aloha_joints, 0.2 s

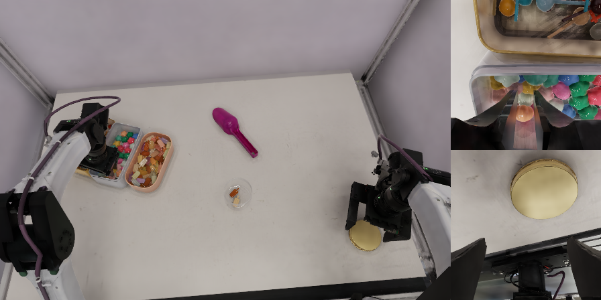R joints -20 87 59 -64 1 2, 198 -378 76, -2 0 -100, -40 -92 0, 89. L joints -2 127 103 -57 -21 -70, 442 320 35, 9 33 -94, 95 -32 -2, 19. Camera 71 -19 826, 46 -2 -89, -8 -100 -2
[-0.035, 2.217, 1.789, -0.996, -0.362, -1.215, 0.21, -0.351, 1.512, 1.033, -1.113, 0.026, 0.042, 0.99]

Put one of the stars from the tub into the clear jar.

[-0.032, 2.249, 1.742, -0.913, -0.345, -1.224, 0.37, -0.351, 1.512, 1.033, -1.113, 0.026, 0.042, 1.00]
